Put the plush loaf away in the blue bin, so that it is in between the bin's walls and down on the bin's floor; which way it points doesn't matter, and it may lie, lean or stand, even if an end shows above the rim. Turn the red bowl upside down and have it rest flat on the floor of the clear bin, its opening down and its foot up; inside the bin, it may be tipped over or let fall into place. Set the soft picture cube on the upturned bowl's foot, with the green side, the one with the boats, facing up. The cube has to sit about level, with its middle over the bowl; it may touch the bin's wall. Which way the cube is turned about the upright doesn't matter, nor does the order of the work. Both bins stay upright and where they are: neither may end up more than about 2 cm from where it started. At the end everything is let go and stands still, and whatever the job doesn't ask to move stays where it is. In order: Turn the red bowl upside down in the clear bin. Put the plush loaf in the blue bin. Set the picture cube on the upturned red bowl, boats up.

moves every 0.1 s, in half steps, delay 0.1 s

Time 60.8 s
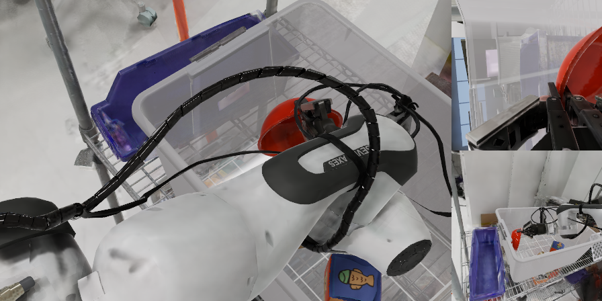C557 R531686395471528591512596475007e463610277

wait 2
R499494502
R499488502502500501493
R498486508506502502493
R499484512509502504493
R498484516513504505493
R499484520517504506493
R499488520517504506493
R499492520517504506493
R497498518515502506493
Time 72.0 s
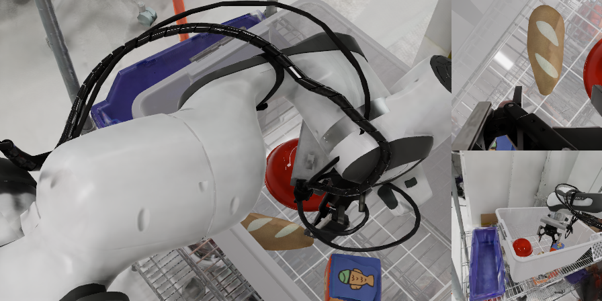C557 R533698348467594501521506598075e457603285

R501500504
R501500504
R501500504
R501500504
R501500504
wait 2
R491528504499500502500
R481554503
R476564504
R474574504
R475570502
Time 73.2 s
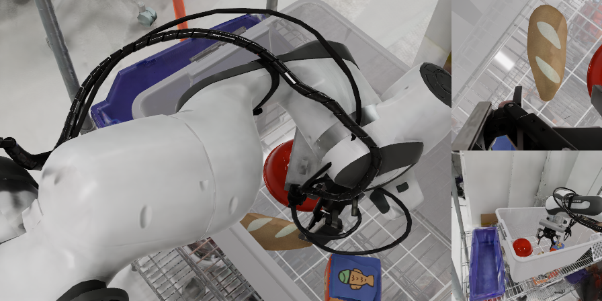C557 R531703348467594500520507598075e457603285

R479560501
R481550501
R487534503
R489528503
R489526503
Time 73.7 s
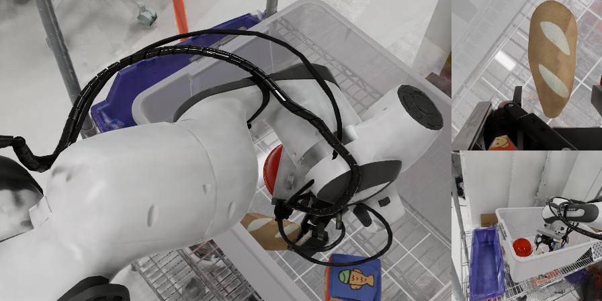C557 R528712348467594499520508598075e456605286

R488526505
R488528505
R488528505
R488528507
R490524506
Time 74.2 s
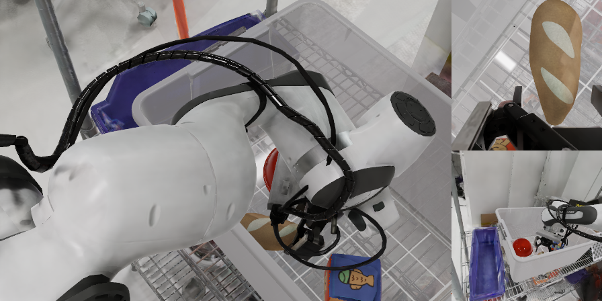C557 R526715347467595499520508598075e456605286

R492518506502500501460
R494514507502500501460
R496510507502500501460
R496508507501500502460
R497508505501502502460
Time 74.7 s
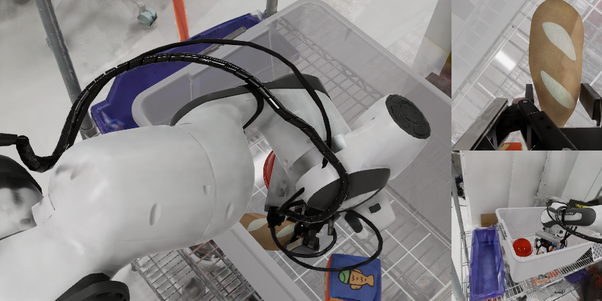C557 R526717348468595499520508598049e456605287

R497508505501502502460
R497508503502502501462
R499506504502500501462
R499504502502500501462
R501504502
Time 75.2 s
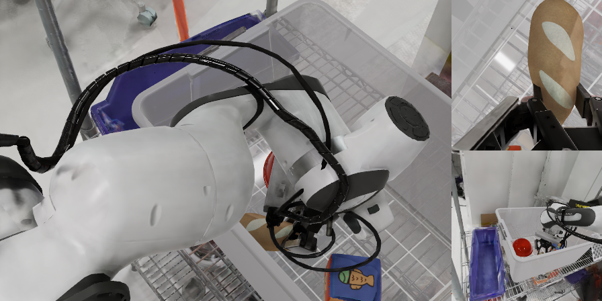C557 R525717348467594500520508598038e456605287

hold
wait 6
R505462503
R509422506502500499490
R498378514508500494490
R483342518515498491490
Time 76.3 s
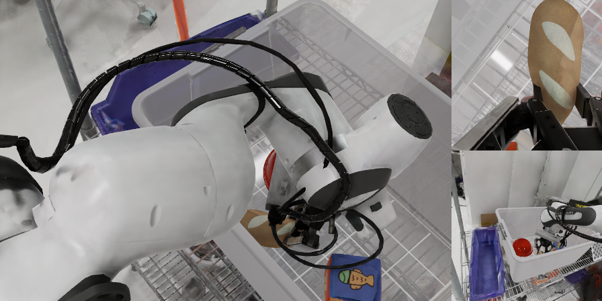C557 R527715350468595502520505598038e456603286

R464322520518496488490
R456360501512496493490
R444364494511496490490
R435368495513496489490
R429358502515494483490
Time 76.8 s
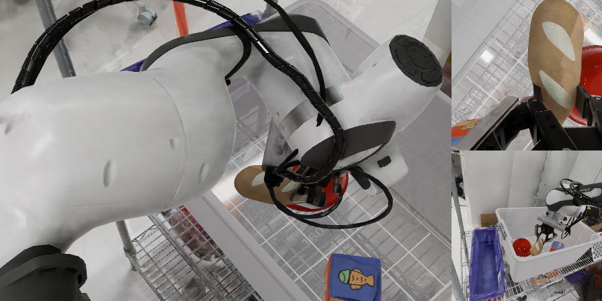C557 R527690358476596512519492598038e451585284

R419346508516492479490
R413340510516490477490
R422382496510494484490
R420390498509492482490
R420392506510492476490
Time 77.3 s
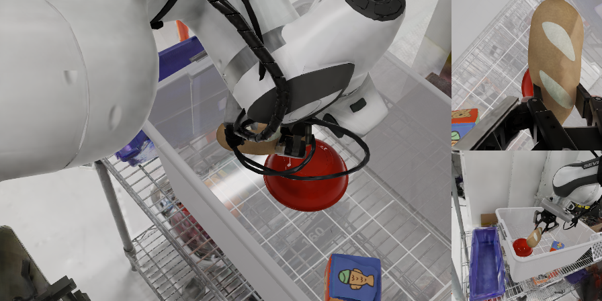C557 R519666366488596523513478597038e439565278

R410388522512490468490
R397380531512488464490
R383384538509486459490
R378394539505486456490
R386422532502488459490
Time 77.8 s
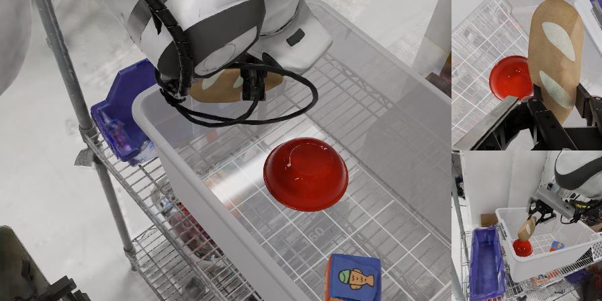C557 R507646378506594533499467594038e425552274

R396446527499490463490
R410462522498492467490
R438476507498496477490
R442486510496496476490
R442492516494494474490
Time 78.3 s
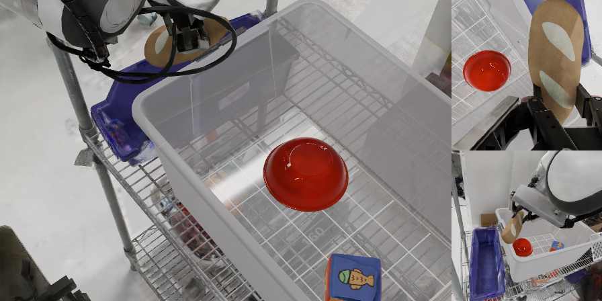C557 R490638390522590536484467593038e413546272

R433496526493492471490
R444496518495494478490
R447508519493492480490
R453522523492492477490
R451534531490490475490
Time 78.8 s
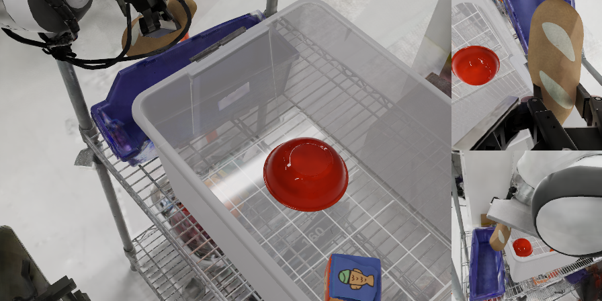C557 R479639397532588535472473592038e410546274

R460530525492492481490
R467540524490490483490
R477544525488488484490
R479552532486484482490
R487540528489490485490
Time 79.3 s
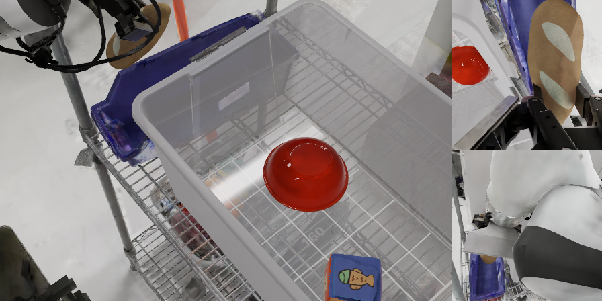C557 R469648403538587533461483590038e409549280

R492550525487488486490
R494558521487484488490
R496568522482482489490
R502552517486484490490
R507556514486480492490
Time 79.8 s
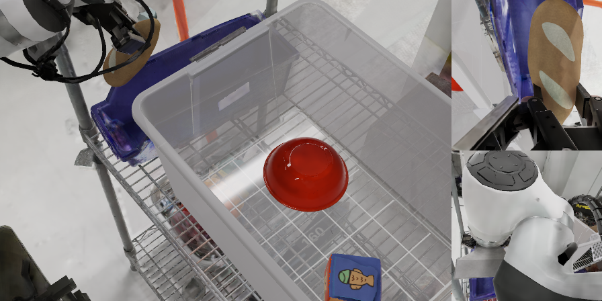C557 R465662408538588529451492587038e411555288

R510560511483478494490
R510572509483474495490
R509554506486478496490
R513560505488478499490
R518564503487478501490
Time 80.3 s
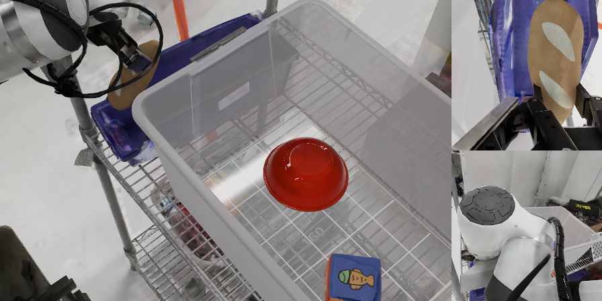C557 R464676409535590526440500580038e414562295

R522572502485476502490
R528578505489482501490
R528576511494490500490
R525560515
R521548514
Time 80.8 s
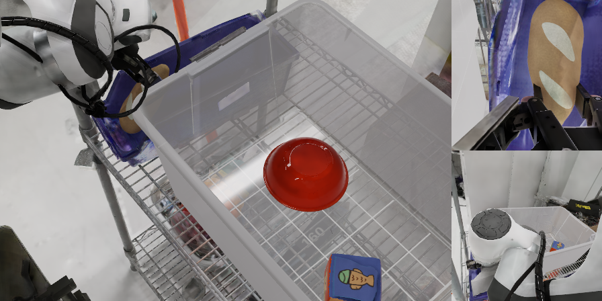C557 R466691409530592523432504573038e420570300

R523536514
R524526510
R525520508500498494490
R523514506500498494490
R522510504500496494490
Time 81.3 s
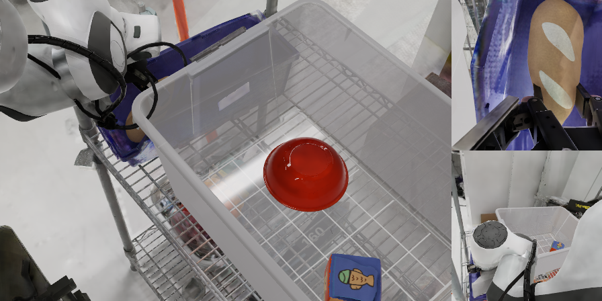C557 R468701411529593523432503573038e422577304

R520506503500496494490
R518504503500496494490
R518504503500498494490
R518504501498498493490
R518498501498498493515
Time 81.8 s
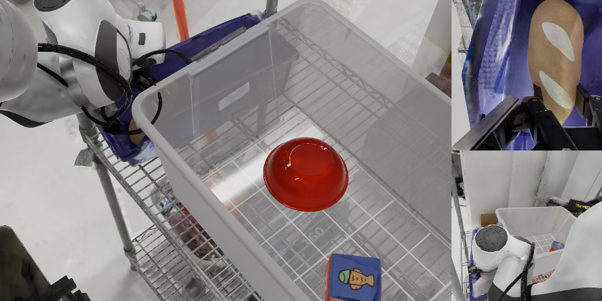C557 R469704412529593524432502573038e423580305

R516494500498498493515
R515490500498498493515
R515488498498498493509
R513486497498498493500
R509488496498498493500
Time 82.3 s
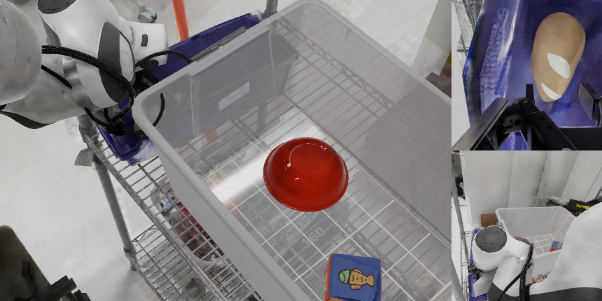C557 R470705412529593524432503573053e423581306

R505490495
R502492494
R499494496
R499494496
R500494494
